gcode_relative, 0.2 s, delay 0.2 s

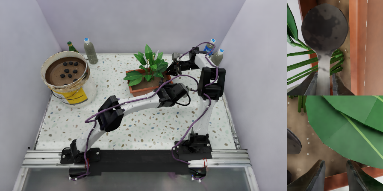R 445 -210 120, 15 93 -33, 98 -10 15, 20. L 332 -158 147, 85 -15 -51, -51 0 -86, 12. Camera -204 10 951, 50 -6 -86, -8 -100 2

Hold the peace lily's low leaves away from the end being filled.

T1 G91 G1 X0.0 Y0.0 Z0.0 A0.0 B0.0 C0.0 S20.3
T2 G91 G1 X0.0 Y0.0 Z0.0 A-0.2 B0.1 C0.2 S0.5
